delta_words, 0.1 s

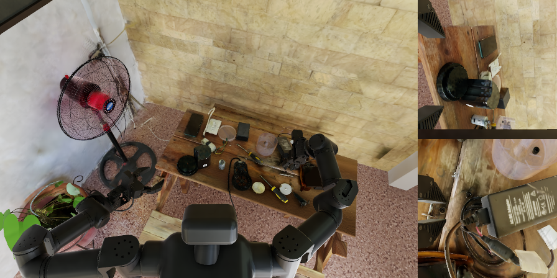R 451 1185 602, 2 99 10, 99 0 -12, 25. L -247 1105 521, 58 42 70, 77 0 -64, 99. Camera 1244, 1 83 55, 100 -1 0

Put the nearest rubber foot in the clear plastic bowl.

R down 24 away 2 tipaway 0 open 1 L right 0 tipaway 0 close 1
